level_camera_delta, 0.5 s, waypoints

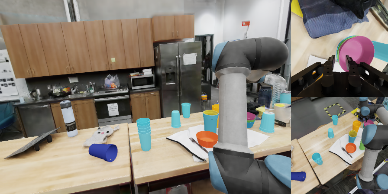R 599 396 947, 19 97 -18, 68 -26 -69, 29. Camera 495, -2 24 97, 100 10 0

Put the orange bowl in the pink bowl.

R496474504500500500503
